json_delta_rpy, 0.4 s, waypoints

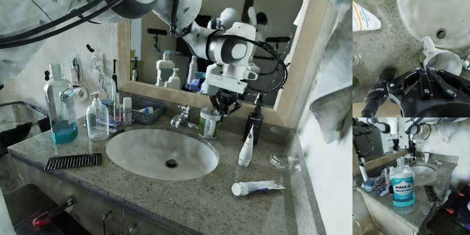R 719 -149 93, 0 7 -100, 1 100 7, 6. Camera -24 -376 397, 80 46 -39, 53 -84 9

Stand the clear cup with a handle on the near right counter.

{"arm": {"position": {"x": -2.5, "y": 1.0, "z": 0.3}, "rotation": {"roll": 0.0, "pitch": 0.1, "yaw": 0.0}, "grip": 0.00}}
